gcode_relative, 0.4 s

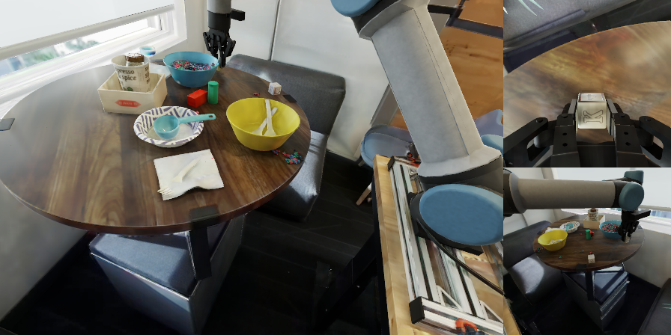R 754 -325 42, -1 0 -100, -95 32 1, 27. Camera 379 510 357, 17 -73 -67, -94 -32 11

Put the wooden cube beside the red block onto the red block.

G91 G1 X-4.9 Y25.9 Z57.4 A0.0 B0.0 C0.0 S0.0
